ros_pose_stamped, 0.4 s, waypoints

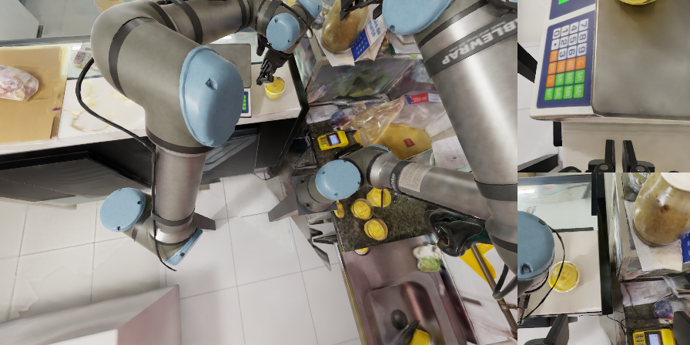R 377 -365 420, 48 -1 -88, 0 -100 0, 87. L 471 -145 119, 5 40 -92, 99 -12 0, 10. Camera -113 -3 746, 29 -12 -95, -15 -99 7
right_pose: {position: {x: 0.3773, y: -0.3646, z: 0.4199}, orientation: {x: 0.969, y: 0.000, z: 0.245, w: 0.003}}
right_gripper: {position: 0.0875}
left_pose: {position: {x: 0.4714, y: -0.1449, z: 0.1187}, orientation: {x: -0.732, y: -0.650, z: -0.154, w: 0.134}}
left_gripper: {position: 0.0095}

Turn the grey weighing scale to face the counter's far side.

left_pose: {position: {x: 0.4737, y: -0.1423, z: 0.0911}, orientation: {x: -0.731, y: -0.652, z: -0.152, w: 0.133}}
left_gripper: {position: 0.0100}
